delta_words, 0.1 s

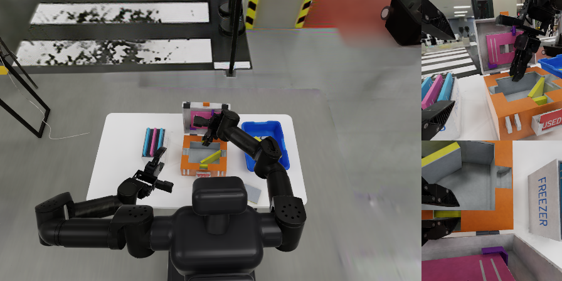R -10 1250 685, -35 94 1, 4 1 100, 20. L -206 1124 550, 31 40 86, -21 92 -35, 101. Camera 1339, 2 87 49, 100 -2 0

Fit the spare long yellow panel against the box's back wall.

R right 2 up 1 tipaway 1 open 6 L tipaway 0 close 1
